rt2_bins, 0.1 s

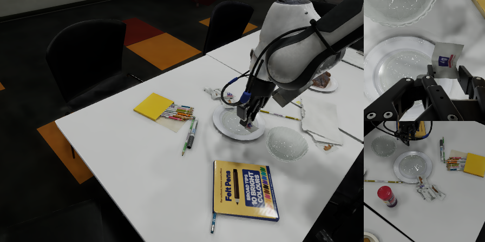R 534 32 96, -1 1 -100, -6 100 1, 38. Camera 258 536 591, 54 -46 -70, -59 -80 8

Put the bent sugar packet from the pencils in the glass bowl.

0 122 124 128 128 128 130 254
